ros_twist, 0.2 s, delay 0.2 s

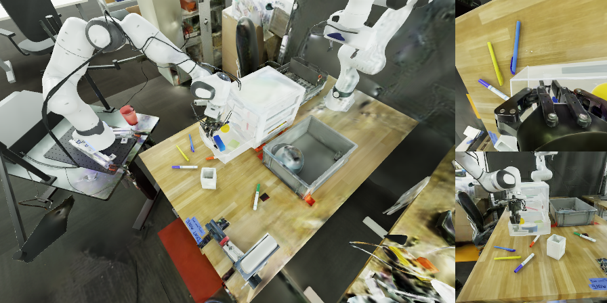R 568 188 80, -20 -22 -96, 72 63 -29, 17. Camera 861 -492 924, -16 57 -81, 97 26 0

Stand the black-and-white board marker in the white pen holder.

twist: {linear: {x: 0.004, y: -0.010, z: 0.141}, angular: {x: 0.00, y: 0.00, z: 0.00}}
gripper: {position: 0.000}
